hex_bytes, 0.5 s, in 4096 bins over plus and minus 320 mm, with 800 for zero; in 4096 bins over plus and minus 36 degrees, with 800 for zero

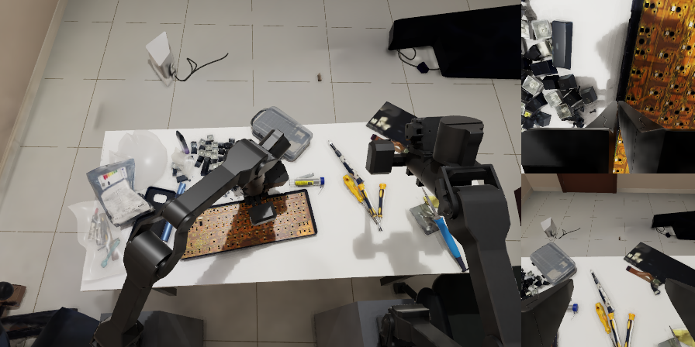R 292 617 351, -5 62 78, 100 1 5, 86. L -13 852 327, 3 100 7, 31 6 -95, 0. Camera 900, 0 91 41, 100 -1 0

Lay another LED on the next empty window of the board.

8008008008008008000009E4A4082C8738D4956FFF
